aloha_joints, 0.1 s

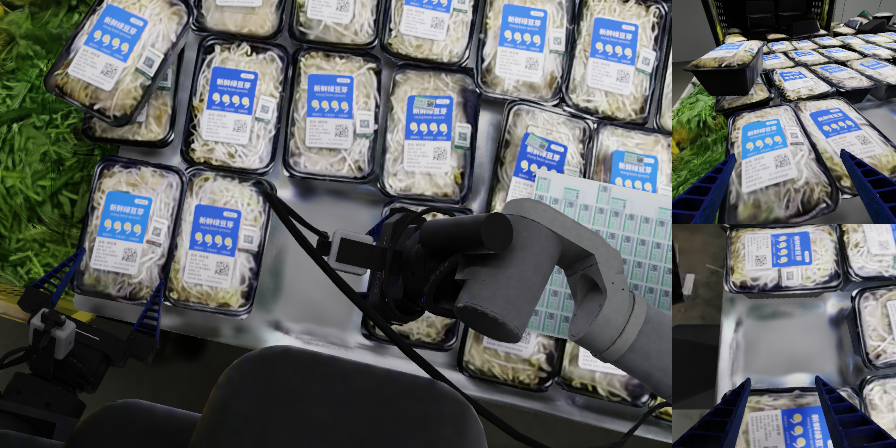R joints -46 -49 53 -123 -66 68 -110, 271 -14 123, -1 53 -84, 100 3 1, 66. L joints 51 46 -24 -118 46 -35 115, 204 270 116, 95 -17 -24, -18 -98 0, 103. Camera 143 -12 1122, 17 4 -98, 21 -98 0
[0.885, 0.807, -0.412, -2.057, 0.811, -0.603, 2.010, 0.99, -0.809, -0.862, 0.920, -2.140, -1.160, 1.192, -1.918, 0.64]

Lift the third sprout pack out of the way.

[0.907, 0.794, -0.436, -2.059, 0.795, -0.626, 2.017, 1.00, -0.809, -0.862, 0.920, -2.140, -1.160, 1.192, -1.918, 0.64]
